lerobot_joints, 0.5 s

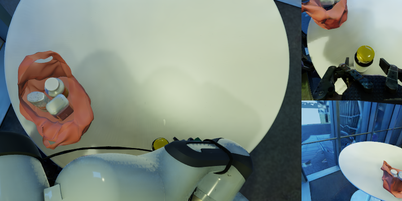R joints -20 27 -31 -130 62 110 25, 387 -237 81, 35 62 -70, 86 -50 -1, 79. Camera 260 -244 1025, 25 9 -96, 35 -94 0
{"j1.pos": -20.3, "j2.pos": 27.0, "j3.pos": -30.6, "j4.pos": -130.3, "j5.pos": 61.6, "j6.pos": 110.1, "j7.pos": 25.1, "grip.pos": 90}

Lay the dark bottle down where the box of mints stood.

{"j1.pos": -19.3, "j2.pos": 29.4, "j3.pos": -28.8, "j4.pos": -130.9, "j5.pos": 65.2, "j6.pos": 113.1, "j7.pos": 22.9, "grip.pos": 91}
